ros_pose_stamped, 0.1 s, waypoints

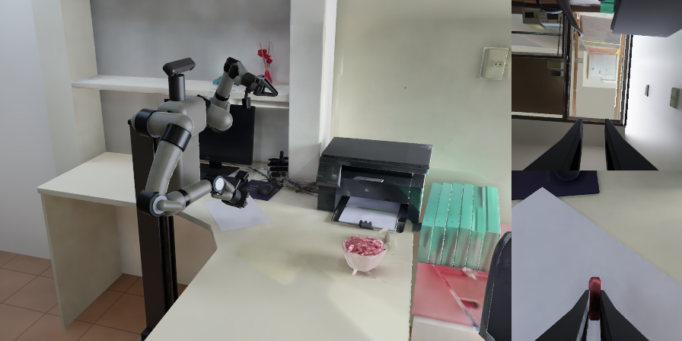R 188 143 62, 13 77 -62, 98 -17 -1, 8. L 273 254 498, 92 -1 -38, -1 100 -5, 18. Camera 899 -1577 884, -34 88 -34, 93 36 0
right_pose: {position: {x: 0.1876, y: 0.1426, z: 0.0617}, orientation: {x: -0.691, y: -0.576, z: -0.329, w: 0.285}}
right_gripper: {position: 0.0085}
left_pose: {position: {x: 0.2731, y: 0.2538, z: 0.4978}, orientation: {x: -0.016, y: 0.832, z: -0.018, w: 0.555}}
left_gripper: {position: 0.0177}

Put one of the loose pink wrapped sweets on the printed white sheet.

right_pose: {position: {x: 0.1696, y: 0.1577, z: 0.0416}, orientation: {x: -0.673, y: -0.597, z: -0.327, w: 0.289}}
right_gripper: {position: 0.0021}
left_pose: {position: {x: 0.2731, y: 0.2538, z: 0.4977}, orientation: {x: -0.016, y: 0.830, z: -0.021, w: 0.557}}
left_gripper: {position: 0.0173}
